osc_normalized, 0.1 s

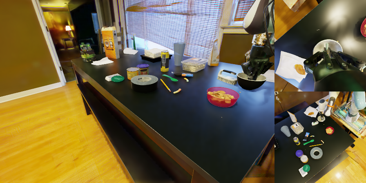R 301 -286 50, -1 0 -100, 61 79 -1, 14. Camera 170 513 330, 71 -53 -45, -62 -78 -7

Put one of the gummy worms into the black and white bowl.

[0.000, 0.000, 0.000, 0.000, 0.000, 0.000, 1.00]
